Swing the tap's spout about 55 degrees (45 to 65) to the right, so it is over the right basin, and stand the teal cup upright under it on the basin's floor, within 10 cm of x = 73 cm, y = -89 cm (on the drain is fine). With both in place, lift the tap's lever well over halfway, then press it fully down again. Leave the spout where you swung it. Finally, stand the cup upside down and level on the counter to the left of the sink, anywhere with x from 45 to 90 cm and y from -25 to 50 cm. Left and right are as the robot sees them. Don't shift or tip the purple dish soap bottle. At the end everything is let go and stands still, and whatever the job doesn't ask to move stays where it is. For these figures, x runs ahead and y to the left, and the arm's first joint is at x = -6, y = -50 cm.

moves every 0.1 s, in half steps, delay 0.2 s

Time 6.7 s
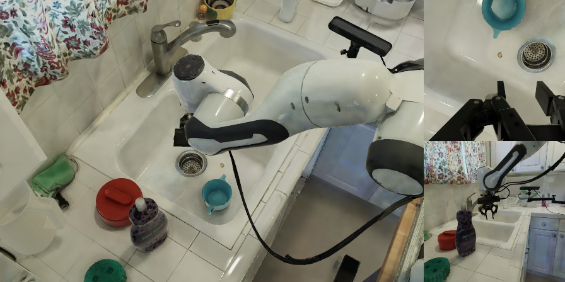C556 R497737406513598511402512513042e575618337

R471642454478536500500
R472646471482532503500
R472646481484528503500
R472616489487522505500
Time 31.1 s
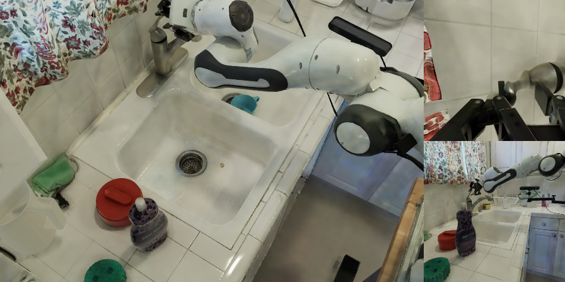C556 R462689486439551560545586474040e583651370

R546542487494502491500
R552544482494502489500
R555546480492504489500
R557546477492504489500
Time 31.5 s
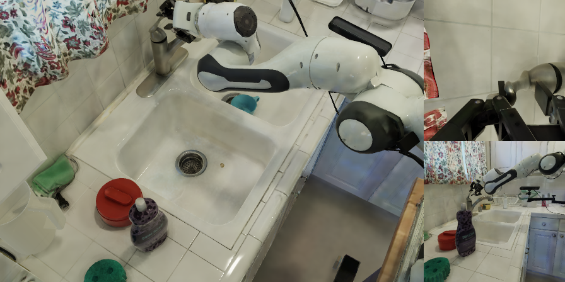C556 R464690486437549561543587475040e584648370

R555546478492504491500
R553546476492504491500
R549544479492504491500
R545542480492504491500
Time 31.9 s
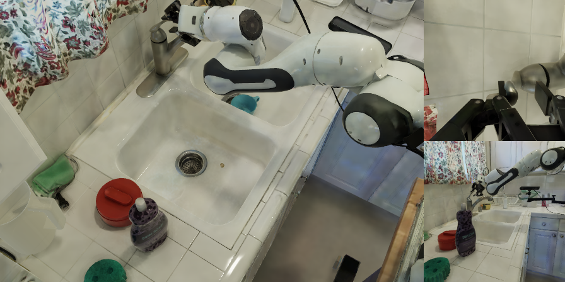C556 R467691484438549561544586475040e586643370

R539534481493504493500
R536528483493502493500
R532524486495502493500
R528522487495502493500
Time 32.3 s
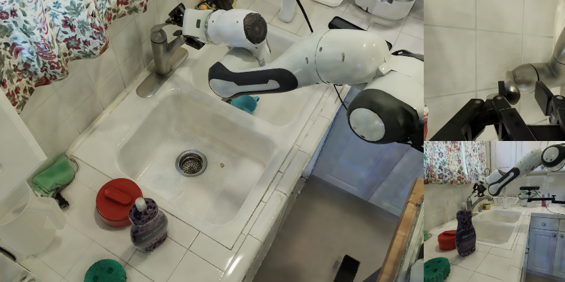C556 R470693483438550561545586475040e587639369

R524520489495502495500
R523520490495502495500
R523520492495502495500
R523518492495502495500
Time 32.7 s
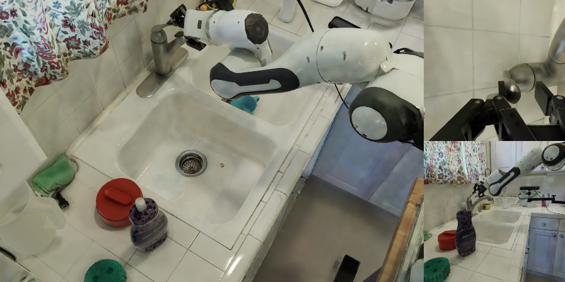C556 R471694482439551561545585474040e587638369

R521518492497502494500
R519518492497502494500
R515520495
R513522495
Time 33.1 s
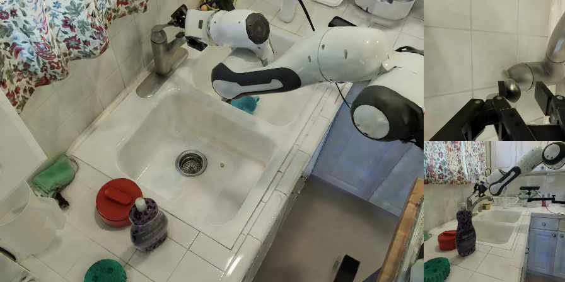C556 R472693481439551561545585473040e588636369

R510522498
R508524499
R508524499
R506524499
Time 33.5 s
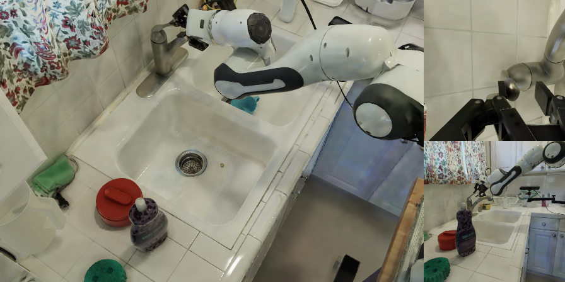C556 R473693481439551561545585473040e588635369

R506524499
R506524499
R506524499
R504508497
R501492496
R508476486
R514462477
R521456472
R524450467
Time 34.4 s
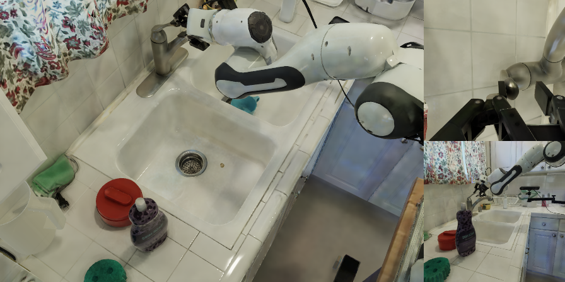C556 R474692480440553560546584472040e589631367

R549452454497500496500
R573454442493500495500
R607476440486502488500
R635494439479504484500
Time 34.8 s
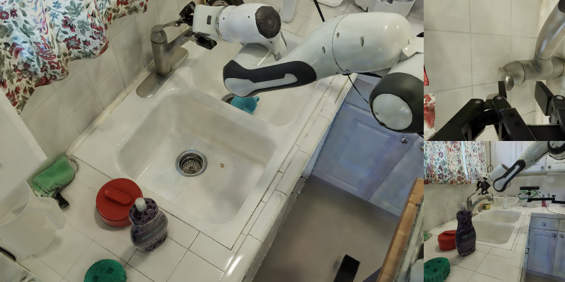C556 R481688475442556560548582469040e594620364

R644516445474506480500
R643532449471506477500
R625554463471506477500
R607570474471504477500
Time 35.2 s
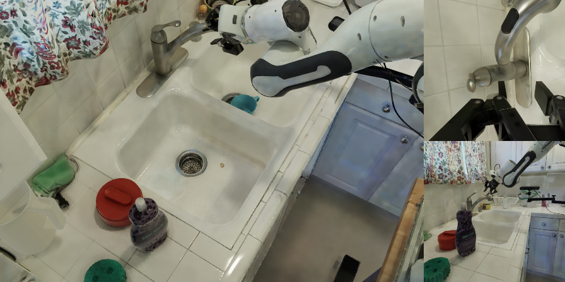C556 R504692467451568554553573456040e605607360

R584592495469504477500
R565606510469504477500
R547618526468504480500
R533628537468504481500
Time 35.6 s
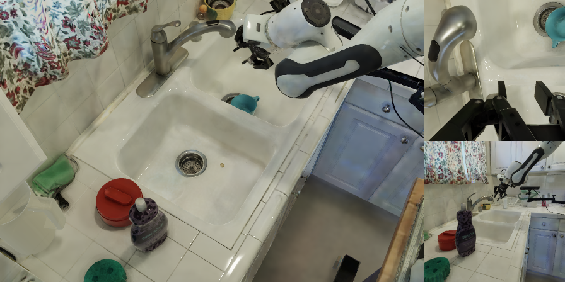C556 R525708462466584543560554442040e613603360

R517638546469504485500
R504644556469504487500
R494650564472504489500
R486654570474504491500
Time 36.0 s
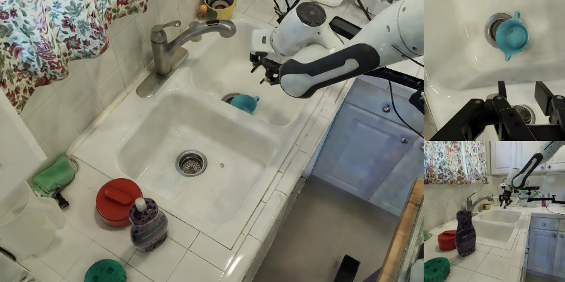C556 R536726461479593530564536432040e614608365

R475658572476504492500
R466662569479504494500
R453658568481502495500
R445656565483502497500
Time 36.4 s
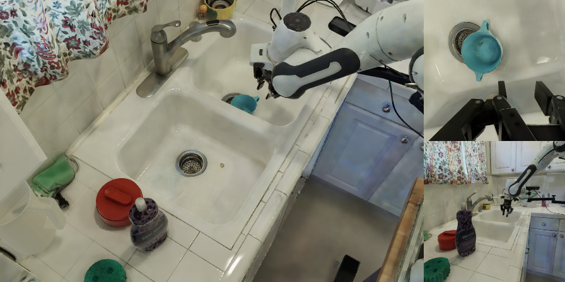C556 R544752465492598515563517424040e610626377

R440624560488500500500
R441596556492500503500
R446554547496498509500
R450524538498498511500
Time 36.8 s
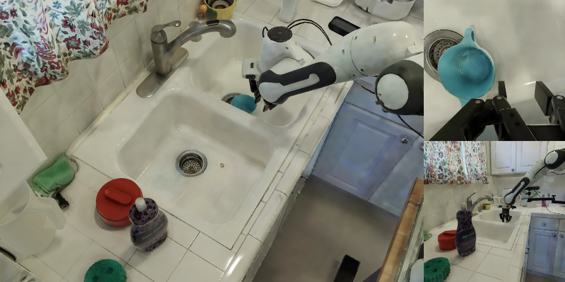C556 R543773469498600508562507422040e605644383

R457504530500498510500
R460496524500498510500
R461496519498496509500
R462498517498496509500
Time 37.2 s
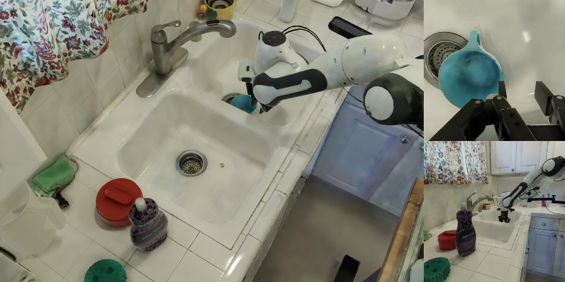C556 R541776472498600508562507422040e603652383

R464496523499498508500
R469490532504500509500
R479480539507500507500
R487470539507502507500
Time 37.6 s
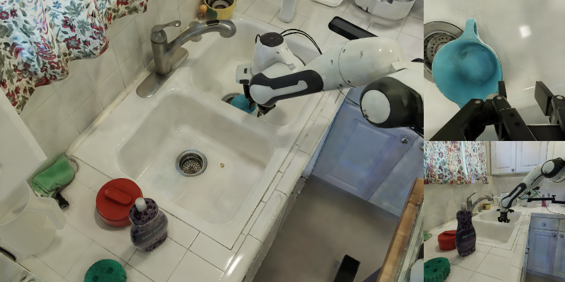C556 R538780469497600503563505423040e602655383

R492468534507502505500
R496474521
R499486508
R504496499
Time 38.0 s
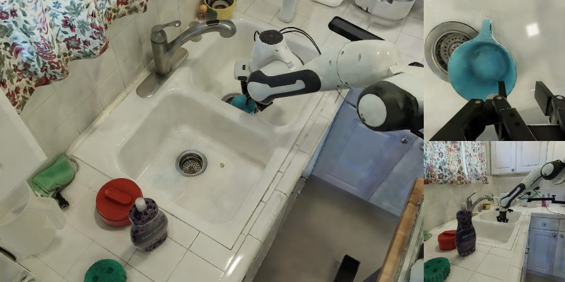C556 R536776474494600507563509423040e601657383

R505500495
R505500495
R505500493
R503500493
R503498493
R501496496
